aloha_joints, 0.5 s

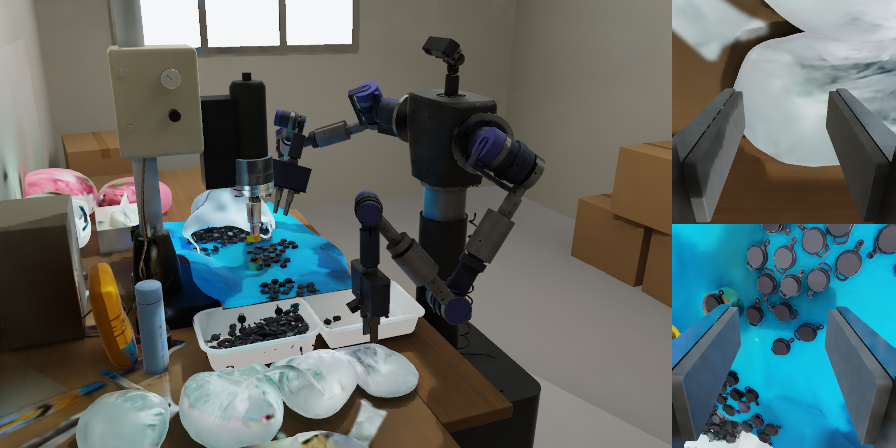R joints 152 -46 -125 -117 69 111 140, 435 -264 249, 32 19 -93, -88 -29 -37, 36. L joints 58 81 -91 -108 -12 141 -19, 412 479 168, -2 2 -100, -1 -100 -2, 36. Camera 935 1678 930, -32 -88 -34, -94 34 0
[1.004, 1.421, -1.596, -1.885, -0.207, 2.462, -0.325, 0.40, 2.652, -0.808, -2.178, -2.040, 1.203, 1.944, 2.442, 0.40]

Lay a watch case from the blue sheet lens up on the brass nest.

[1.004, 1.421, -1.596, -1.885, -0.207, 2.462, -0.325, 0.39, 2.271, -1.159, -1.842, -2.054, 0.739, 1.984, 2.691, 0.40]
